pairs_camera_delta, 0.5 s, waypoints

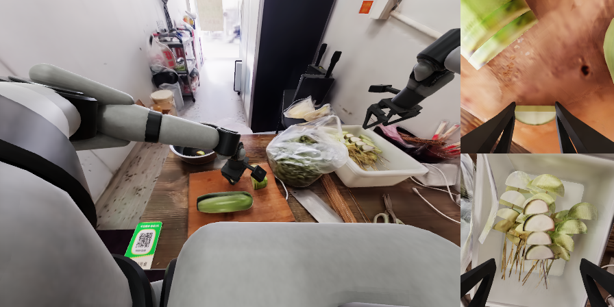R 542 -107 517, -4 57 82, 98 -16 15, 89. L 19 100 558, 0 70 71, -49 62 -61, 44. Base. Camera 500, 0 -70 -71

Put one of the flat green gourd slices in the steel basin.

R: grip=+1 | L: position x=-8 y=-71 z=-46 rotation rx=+0.8 ry=+0.9 rz=+0.1 grip=-4
